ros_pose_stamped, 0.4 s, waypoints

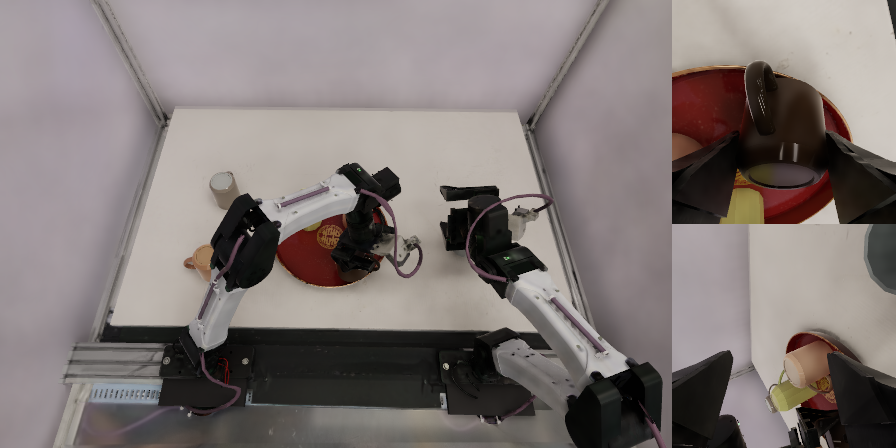R 308 -219 182, 86 -3 -51, -51 -13 -85, 87. L 230 -20 75, -30 -19 -93, -84 51 16, 73. Camera -181 16 939, 50 1 -86, 2 -100 0
right_pose: {position: {x: 0.3079, y: -0.2193, z: 0.1824}, orientation: {x: -0.649, y: 0.579, z: -0.380, w: 0.314}}
right_gripper: {position: 0.0866}
left_pose: {position: {x: 0.2302, y: -0.0202, z: 0.0751}, orientation: {x: 0.494, y: -0.851, z: 0.010, w: 0.180}}
left_gripper: {position: 0.0731}

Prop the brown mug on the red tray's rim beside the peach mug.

right_pose: {position: {x: 0.3077, y: -0.2194, z: 0.1821}, orientation: {x: -0.649, y: 0.579, z: -0.380, w: 0.314}}
left_pose: {position: {x: 0.2268, y: -0.0199, z: 0.0691}, orientation: {x: 0.490, y: -0.851, z: 0.007, w: 0.187}}
left_gripper: {position: 0.0493}
